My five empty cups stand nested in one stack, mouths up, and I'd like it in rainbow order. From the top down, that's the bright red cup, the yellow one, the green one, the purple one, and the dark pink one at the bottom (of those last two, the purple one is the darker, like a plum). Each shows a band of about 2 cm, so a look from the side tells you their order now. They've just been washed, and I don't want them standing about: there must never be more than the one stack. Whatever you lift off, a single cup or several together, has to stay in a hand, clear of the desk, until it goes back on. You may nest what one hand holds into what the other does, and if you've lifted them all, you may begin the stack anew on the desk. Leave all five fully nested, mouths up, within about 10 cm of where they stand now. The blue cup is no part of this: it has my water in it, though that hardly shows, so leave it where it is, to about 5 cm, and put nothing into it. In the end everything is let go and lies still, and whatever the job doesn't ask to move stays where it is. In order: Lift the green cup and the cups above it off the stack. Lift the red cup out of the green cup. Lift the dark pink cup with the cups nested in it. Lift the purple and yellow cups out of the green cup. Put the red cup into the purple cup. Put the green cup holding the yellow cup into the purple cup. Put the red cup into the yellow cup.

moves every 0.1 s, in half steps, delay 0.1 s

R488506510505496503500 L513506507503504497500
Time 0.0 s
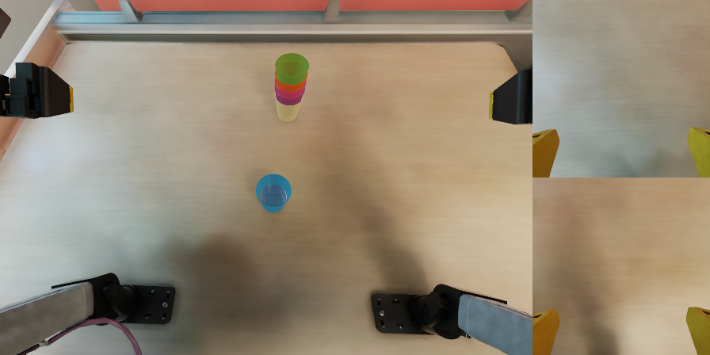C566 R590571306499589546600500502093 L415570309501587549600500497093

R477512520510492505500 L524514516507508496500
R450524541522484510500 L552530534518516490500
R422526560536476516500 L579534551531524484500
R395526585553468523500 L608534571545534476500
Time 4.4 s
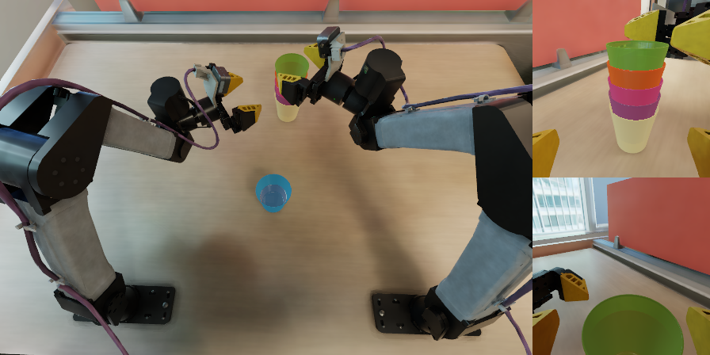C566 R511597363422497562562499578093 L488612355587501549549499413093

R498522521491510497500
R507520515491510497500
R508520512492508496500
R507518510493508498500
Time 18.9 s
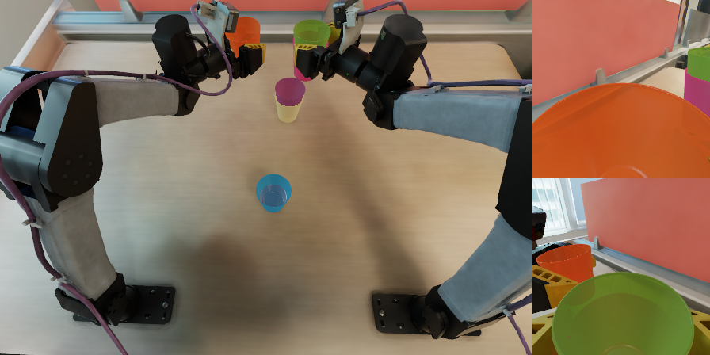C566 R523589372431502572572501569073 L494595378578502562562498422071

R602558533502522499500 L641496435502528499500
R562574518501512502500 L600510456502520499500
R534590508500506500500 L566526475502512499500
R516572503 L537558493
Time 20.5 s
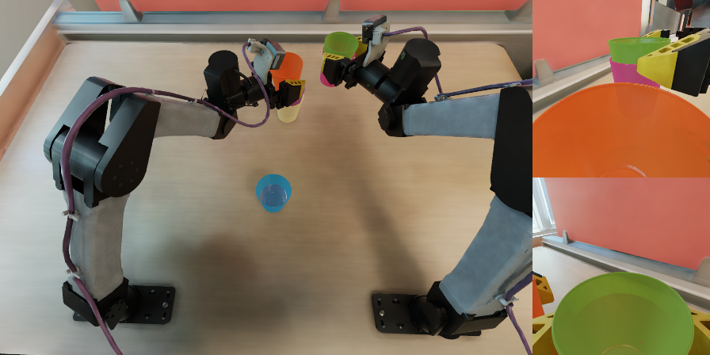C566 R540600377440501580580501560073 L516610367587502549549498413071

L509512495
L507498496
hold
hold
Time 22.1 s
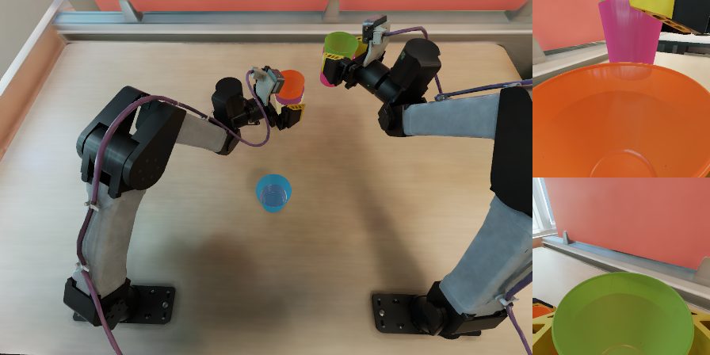C566 R540600377440501580580501560073 L516623364587502548548498413092

L492496500
L492500500
L492504500
L492504500
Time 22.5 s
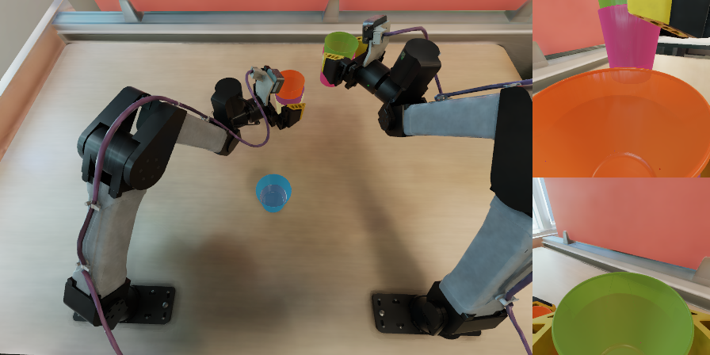C566 R540600377440501580580501560073 L516622364587501548548499413092

L494504500
L494502500
L494500502
L494500502
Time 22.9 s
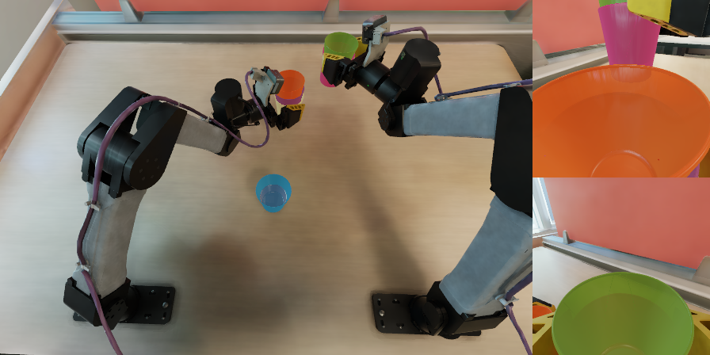C566 R540600377440502580580502560073 L516622364587501549549499413092

hold
hold
hold
hold
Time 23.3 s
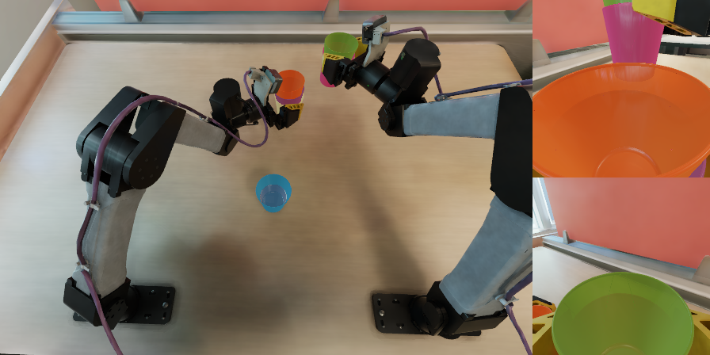C566 R540600377440502580580502560073 L515622365587501549549499413092

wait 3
L502498499500500500477
L502498499500500500477
L502498499500500500487
hold
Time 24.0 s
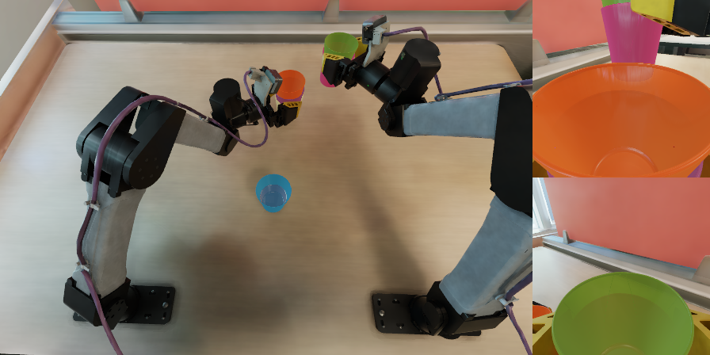C566 R540600377440502580580502560073 L515622365587501549549499413074

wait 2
L502500499500500500506
L502500499
L502498499
L500496500
L500464500
L500434500
L492384507498498501500
L481334514500496500500
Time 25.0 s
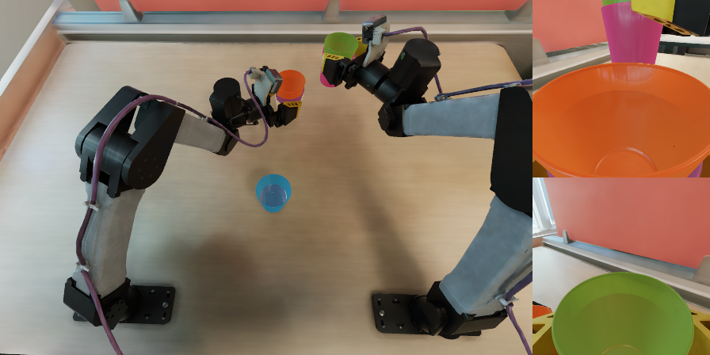C566 R540600377440502580580502560073 L515622365587504549549497413074

R474498491502494499500 L451294536506488498500
R449498484502490499500 L419280557510482497500
R411508469502482499500 L388320572510476497500
R374516453502474499500 L375368575506474498500
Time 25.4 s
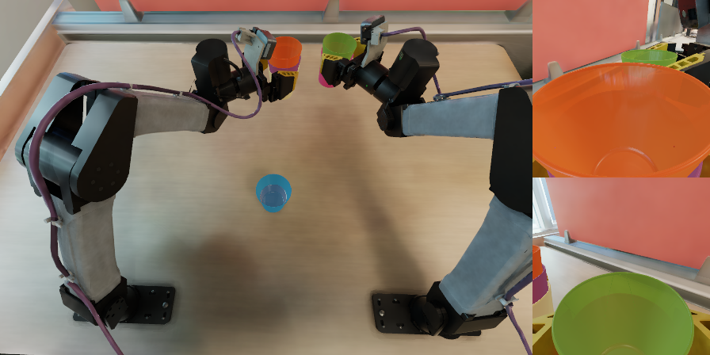C566 R535600376438502578578502562073 L505596372583502555555498417074

R368532447502472499500 L388430558500476500500
R378546446502474499500 L411462543498482501500
R419564460502482499500 L450464520502490499500
R447568470502488499500 L477460507508496498500
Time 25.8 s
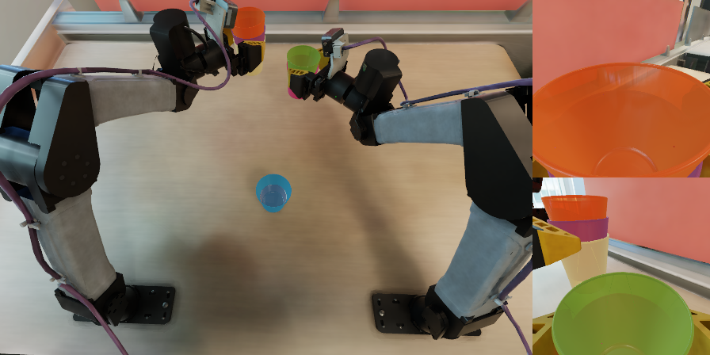C566 R514606368426503568568502573073 L488594381576505565565496425074

R476564484504494501500 L496456499510500497500
R489558493507498502500 L501456496510500497500
R494552495509498501500 L501456496510500497500
R494550494509498501500 L501456496510500497500
